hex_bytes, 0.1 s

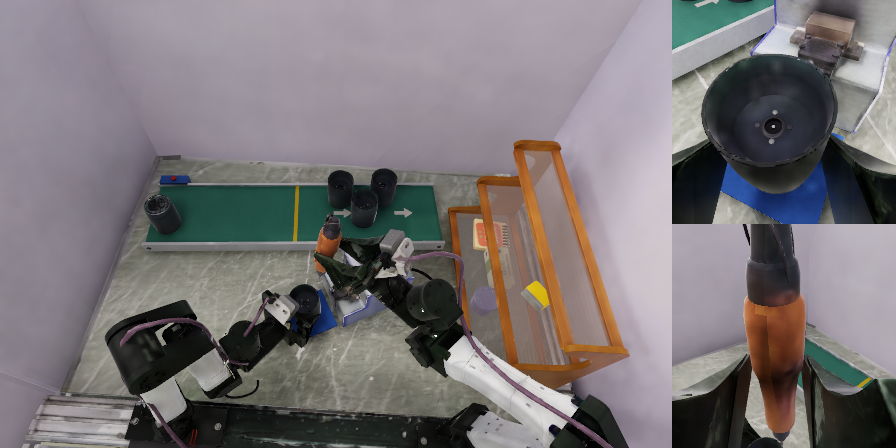R 1 634 363, -76 -33 56, 59 1 81, 37. L -58 914 362, 65 10 75, 75 -1 -66, 69. Camera 985, 2 84 54, 100 -2 0

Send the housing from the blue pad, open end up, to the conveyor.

82D89C7CD7F07CC804C538A97DC80F7D18057FD622
